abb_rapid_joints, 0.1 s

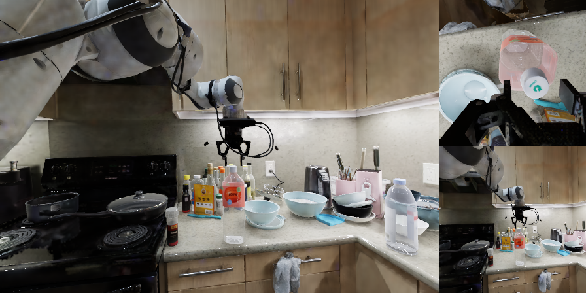R joints -8 26 2 -73 0 100 -25, 692 -73 314, -2 1 -100, -34 94 2, 58. Camera 2 -290 396, 93 37 -1, 37 -93 -3
MoveAbsJ [-7.9,26.5,1.9,-73.5,0.3,100.4,-25.2], vmax, fine, tool0;
g_MoveTo 57.7;

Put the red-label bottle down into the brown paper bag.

MoveAbsJ [-8.0,25.4,2.0,-78.9,0.4,105.9,-25.2], vmax, fine, tool0;
g_MoveTo 57.8;
